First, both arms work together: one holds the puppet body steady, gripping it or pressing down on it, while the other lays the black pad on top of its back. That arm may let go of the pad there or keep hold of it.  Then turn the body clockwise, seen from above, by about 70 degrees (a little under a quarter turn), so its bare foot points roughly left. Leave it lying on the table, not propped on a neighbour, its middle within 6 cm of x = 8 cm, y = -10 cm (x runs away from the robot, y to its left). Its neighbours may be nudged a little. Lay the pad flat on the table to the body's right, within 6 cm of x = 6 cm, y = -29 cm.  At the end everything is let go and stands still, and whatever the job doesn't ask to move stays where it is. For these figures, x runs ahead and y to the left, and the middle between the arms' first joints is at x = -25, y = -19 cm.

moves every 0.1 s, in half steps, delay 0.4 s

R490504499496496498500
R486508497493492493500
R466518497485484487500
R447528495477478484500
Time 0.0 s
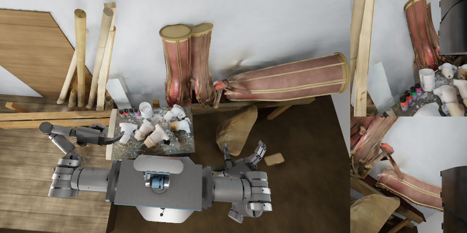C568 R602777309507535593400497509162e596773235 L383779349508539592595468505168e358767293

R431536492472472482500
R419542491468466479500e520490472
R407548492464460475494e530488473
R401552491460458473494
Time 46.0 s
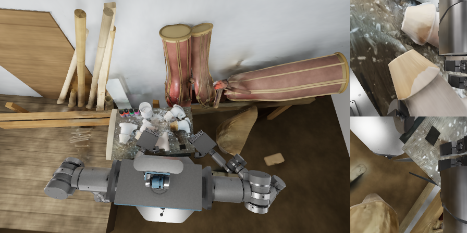C568 R546836323508600499492500400070e628767244 L463847336491599495472503596089e421762247

hold
hold
hold
L502500502502504500500
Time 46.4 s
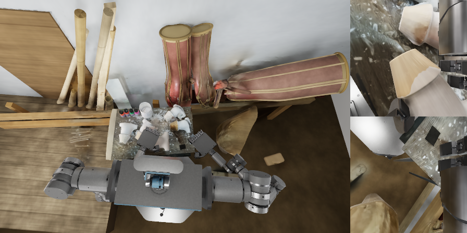C568 R546836323508600499492500400070e628767244 L463847337490599494472503596082e421762248

L502500504504510500500
L505502510506520499500
L509500513510528499500
L507500513512530499500
L507500511510530499500
L505502510510530501500
L507502509510528499500
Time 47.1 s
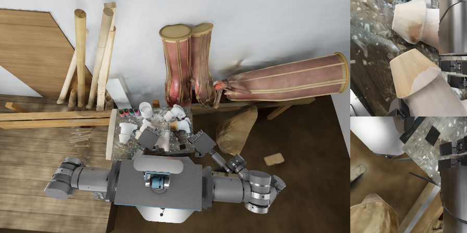C568 R546836323508600499492500400070e628767244 L465847339491600500485499599082e415766251

L507504509510528499500
L507502509512530499500
L505502508508522499500
L501504506504514502500
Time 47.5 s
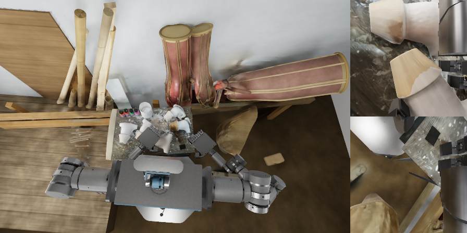C568 R546836323508600499492500400070e628767244 L467847341494599509507492599081e405772258

L500502504502508500500
hold
hold
hold
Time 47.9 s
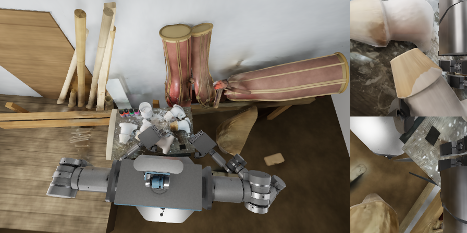C568 R546836323507600499492500400070e628767244 L468847342497599515521486597081e399774266

hold
hold
hold
hold
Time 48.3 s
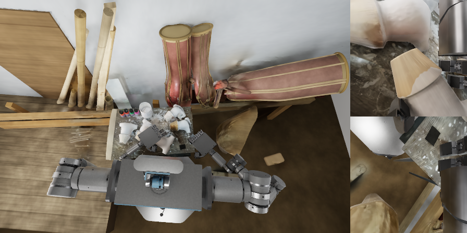C568 R546836323507600499492500400070e628767244 L468847343497599516524485596081e399774268

L496500496500500500512
L492500497500500500512
L490500497500500500518
L490500497500500500514
L494490497500500500506
L498478498
L500462498
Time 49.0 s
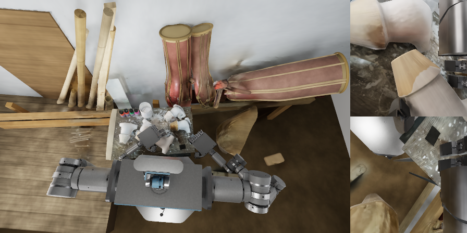C568 R546836323507600499492500400070e628767244 L467847342497599516524485596102e397774267

L500448500
L500444500
L500446498
L482448496502500502504
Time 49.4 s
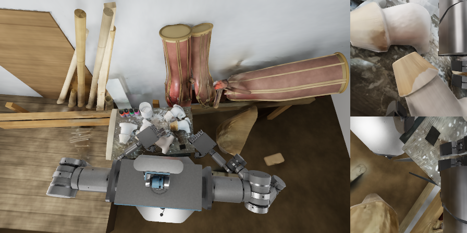C568 R546836323507600499492500400070e628767244 L466842342498599516524485596109e394775263

L465446493
L436446485500502500506
L414442479500502500505
L398444477502500502506e408482460
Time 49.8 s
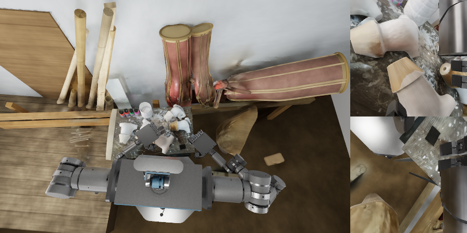C568 R546836323507600499492500400070e628767244 L465830342498599516524485596112e387775256

L389446476502500502505e410472458
L394454477500500502506
L404462476
L430474482
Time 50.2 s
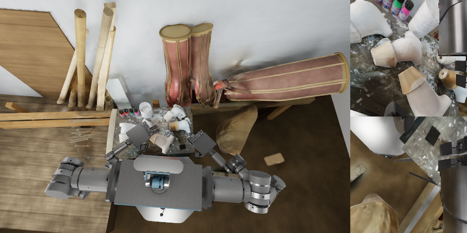C568 R546836323507600499492500400070e628767244 L448817338499599516524485596122e370772249

L453484488
L477492494
L496500498
hold
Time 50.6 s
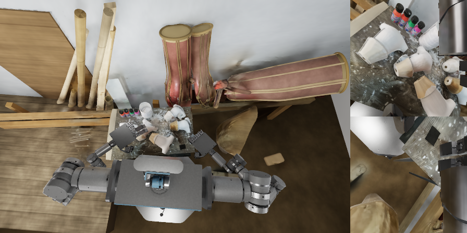C568 R546836323507600499492500400070e628767244 L428808334497599516524485596128e355766243

hold
hold
hold
hold
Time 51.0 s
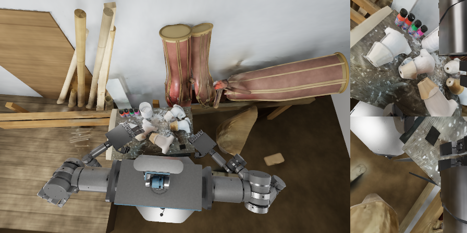C568 R546836323507600499492500400070e628767244 L426807333497599516525485596128e352764242

hold
hold
hold
hold
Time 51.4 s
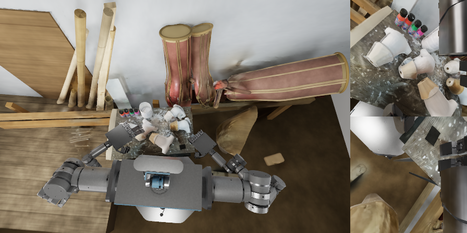C568 R546836323507600499492500400070e628767244 L426807333497599516525485596128e352764242

hold
hold
hold
hold
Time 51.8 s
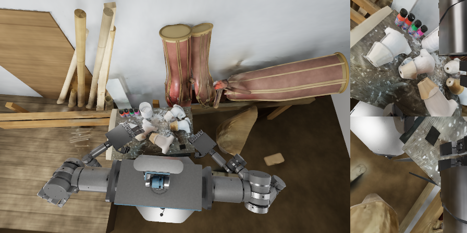C568 R546836323507600499492500400070e628767244 L426807333497599516525485596128e352764242

done
